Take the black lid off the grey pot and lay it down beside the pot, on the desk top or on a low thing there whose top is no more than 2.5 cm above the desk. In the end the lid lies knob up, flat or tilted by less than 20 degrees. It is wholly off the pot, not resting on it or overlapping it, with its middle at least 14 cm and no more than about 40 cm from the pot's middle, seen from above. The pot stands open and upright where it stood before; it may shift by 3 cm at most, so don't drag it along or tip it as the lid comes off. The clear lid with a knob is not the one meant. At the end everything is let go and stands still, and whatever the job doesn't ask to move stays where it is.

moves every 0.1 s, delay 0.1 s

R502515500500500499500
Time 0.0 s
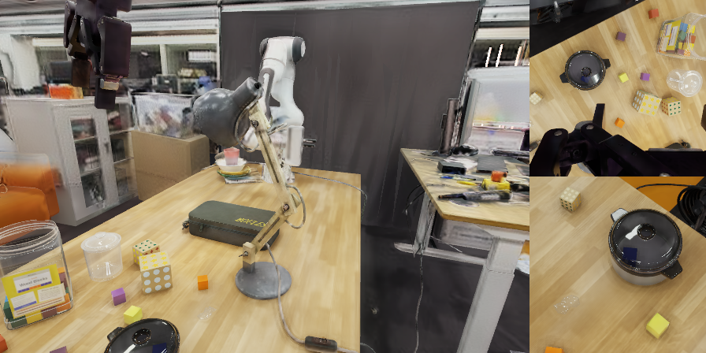C517 R442506348474596509431475567088e376432257

R504530499499500498500
R505530499
R504526500500500497500
R505527500500500497500
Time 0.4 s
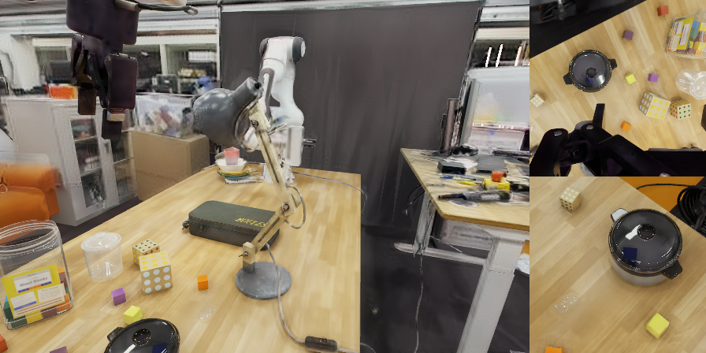C517 R444516347475597508430477568088e377432258

R504537499499500497500
R504526500
R504522500500500497500
R504527499500500496500
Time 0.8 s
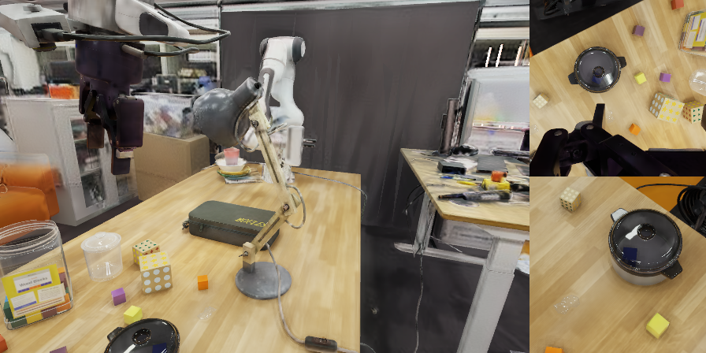C517 R445528347479597507430480568088e378431260

R504538499499500496500
R504526501
R504522501499500498495
R504527499499500497495
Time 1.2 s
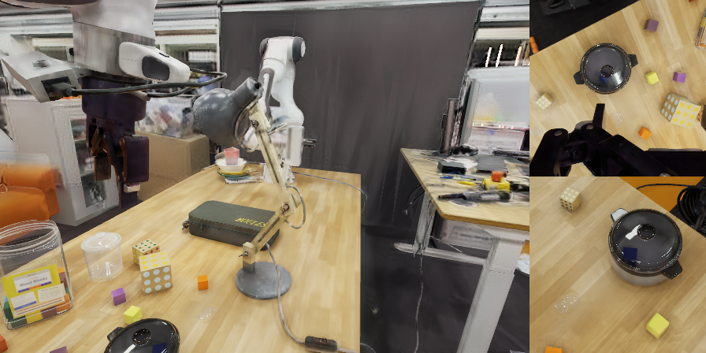C517 R446540347482598506429483568088e380431263

R504538499499500496495
R504527501500500497500
R503523501500499497493
R503527500499500496493
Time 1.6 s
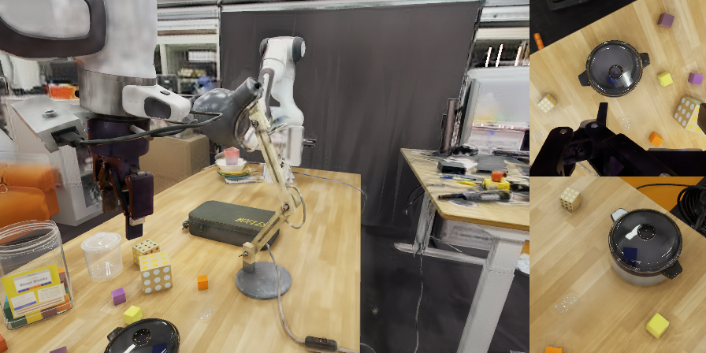C517 R448552346487599504428487568082e383430269

R503538500499500496495
R503526501
R503522501500500498493
R502526501499500497493
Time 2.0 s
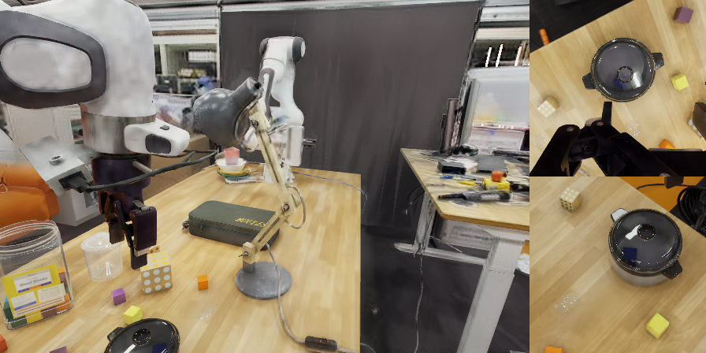C517 R449564346491600503428491568076e387431276

R502538500499500496493
R502527502499500497500
R502523502500500498494
R501526501500500498494
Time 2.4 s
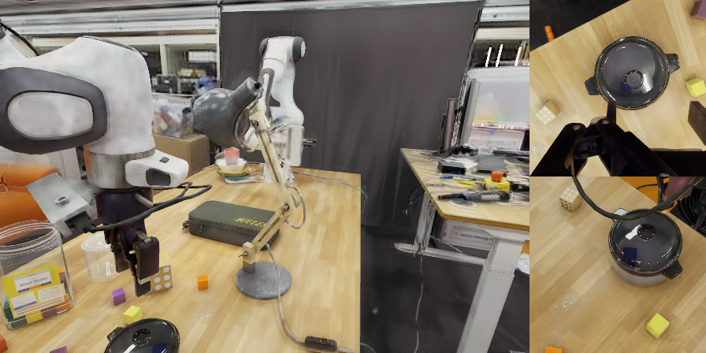C517 R449577346495600501427495568068e393432284

R501534501500500497495
R501527502
R501517503500500498500
R501514501
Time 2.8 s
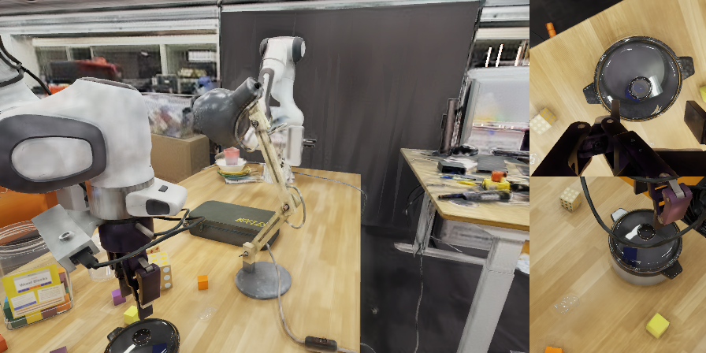C517 R450588346498600501427498568063e398435294

R501514501
R501511502
R501508502
R501507501500500499500
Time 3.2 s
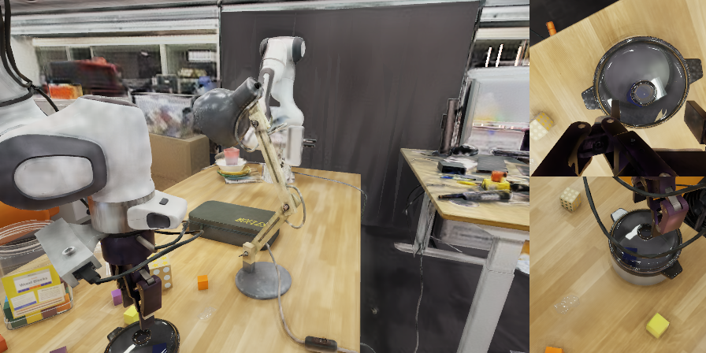C517 R450593346499600500427499568063e401437298

R501508501
R500507501
R500507502
R501504502
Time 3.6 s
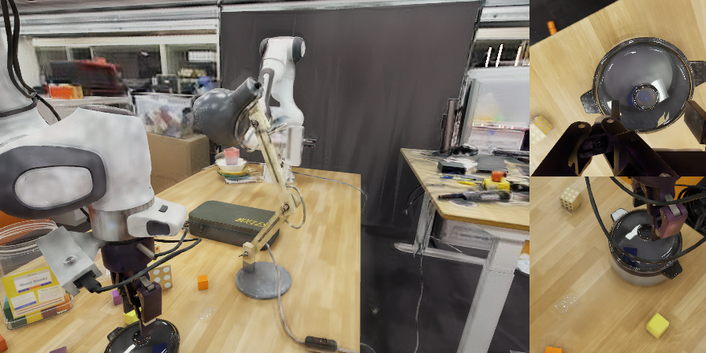C517 R450596346499600500427500568063e402438301

R501502501
hold
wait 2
R500506500
R500510500
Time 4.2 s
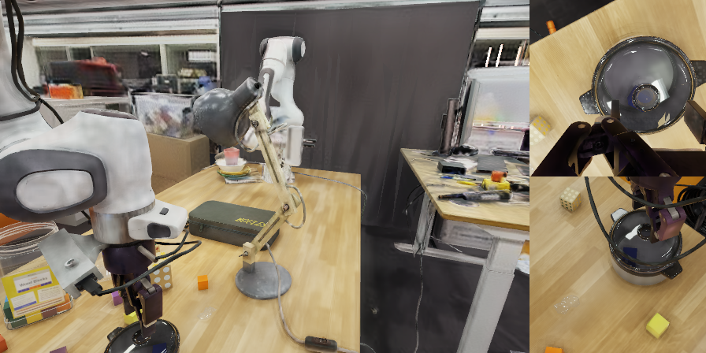C517 R450597346499600500427500568063e403439302

R501512499
R501507501
R501505501
R501506501
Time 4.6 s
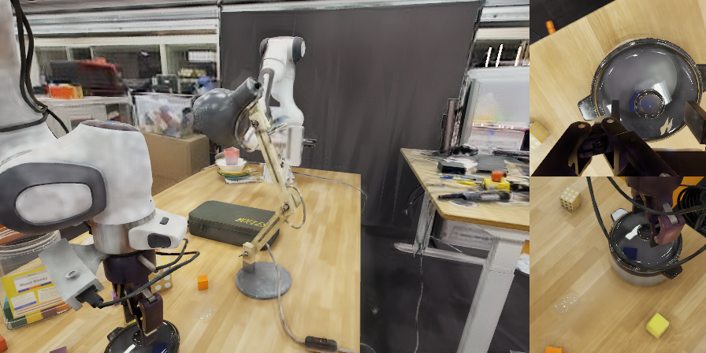C517 R450601345499600500427500568063e405441305

R501508501
R501508501
R500505501
R501503500500500499460
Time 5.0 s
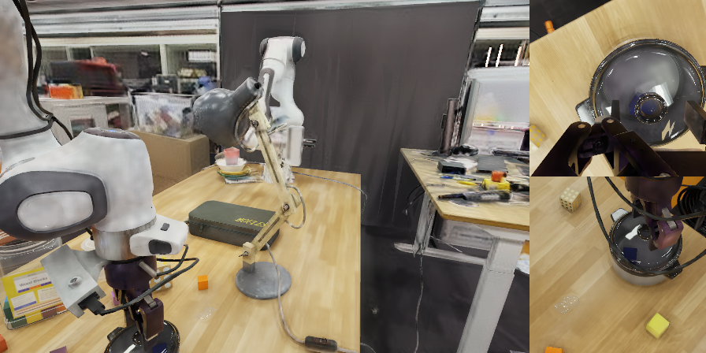C517 R450604345499600500427500568063e407442307

R501501500500500499460
R500501500500500500460
R500501500500500500460
R500500501500500500460
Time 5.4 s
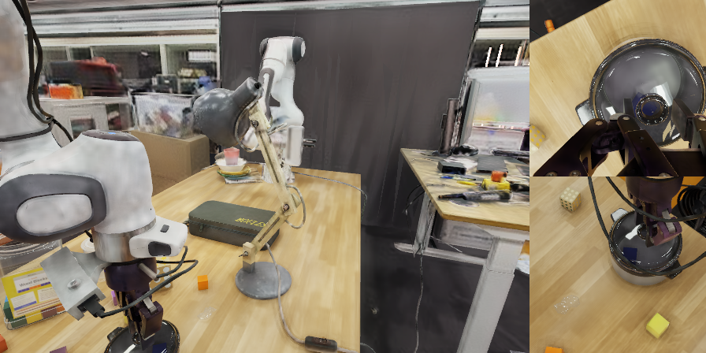C517 R450604345500600500427500568036e407442307

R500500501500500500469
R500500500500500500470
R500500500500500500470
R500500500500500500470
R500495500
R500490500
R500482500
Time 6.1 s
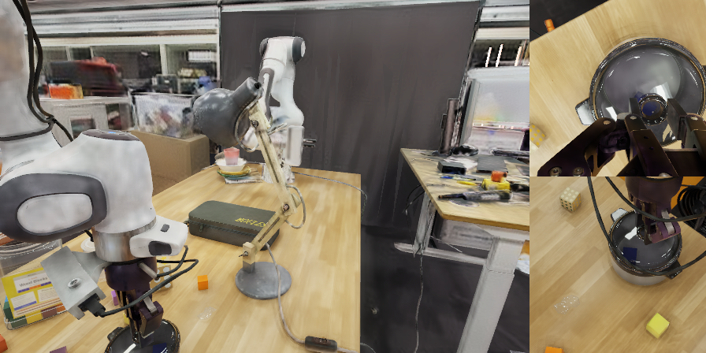C517 R450603346500600500427500568030e406442307

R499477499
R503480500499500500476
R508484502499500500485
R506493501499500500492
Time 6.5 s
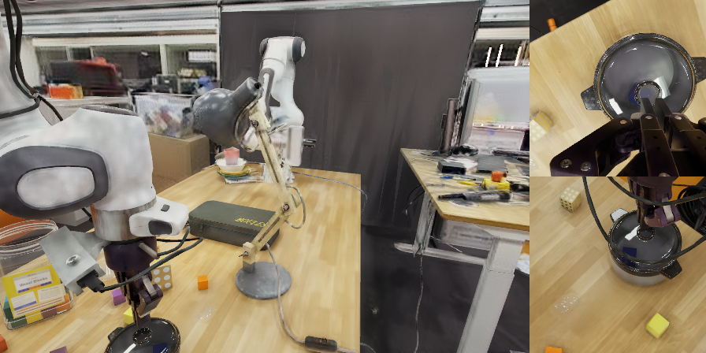C517 R451595346500600500427500568004e402438301

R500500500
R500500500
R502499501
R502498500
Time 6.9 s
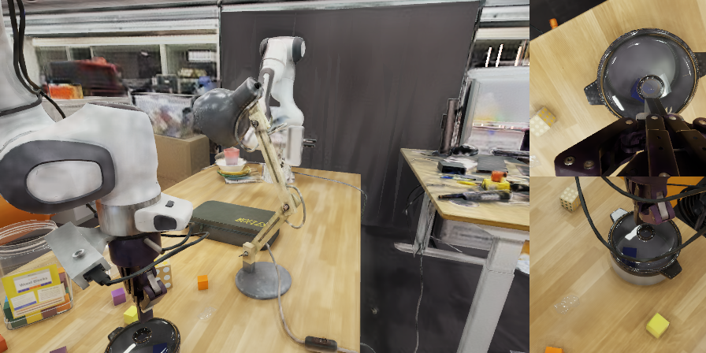C517 R453594347500600500427501568000e402438301

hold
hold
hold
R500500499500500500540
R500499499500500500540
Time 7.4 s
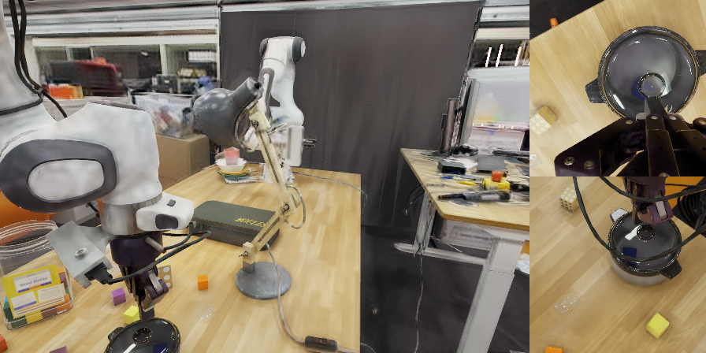C517 R453594347500600499427501568002e402438301

R496502498500500500540
R491504496500500500540
R492511497500500500540
R496514500501500500532
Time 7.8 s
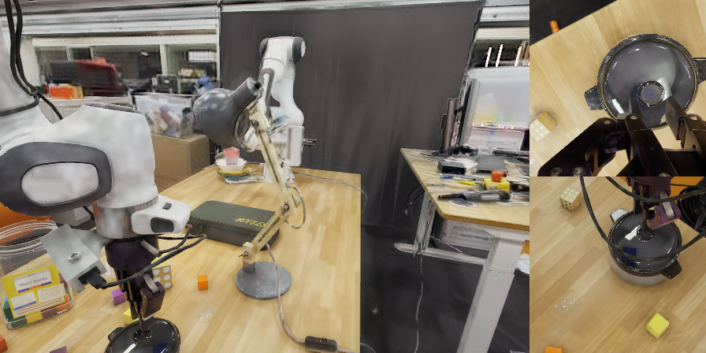C517 R451596345500600499427501568034e402438301

R500515501501500500523
R501512501501500500514
R500505501500500500505
R500505501
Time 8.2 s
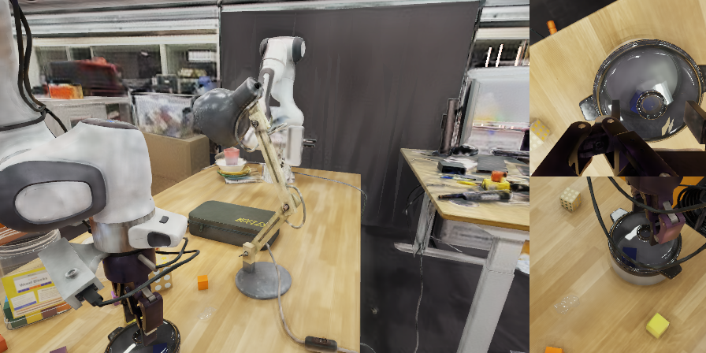C517 R450600345500600500427500568062e404440305

R500506501
R500509501
R501509502
R501506501
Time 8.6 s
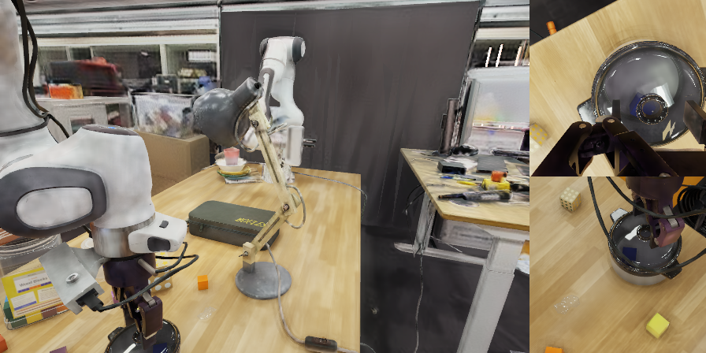C517 R450603345500600499427500568061e406441306

R501503501501500500460
R500502501501500500460
R500502501500500500460
R500502501500500500460
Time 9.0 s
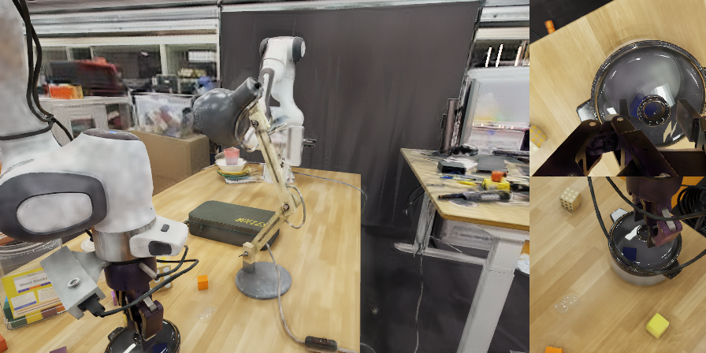C517 R450604345500600500427500568044e407442307

R500501501500500500461
R501501500500500500470
R501501500500500500470
R501496500500500500470
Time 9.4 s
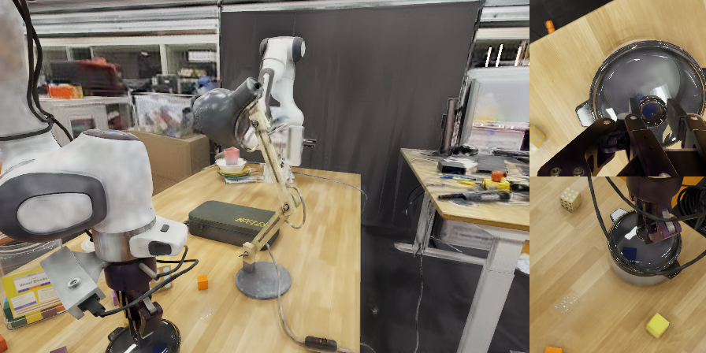C517 R450604345500600500427500568030e407442307

R501491500
R500482501
R498476500
R502479501
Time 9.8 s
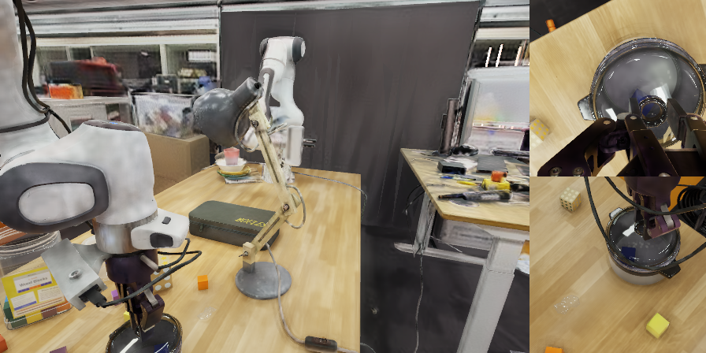C517 R451599346500600500427500568030e405440304

R508485502
R506494502
R501498501
R498500500
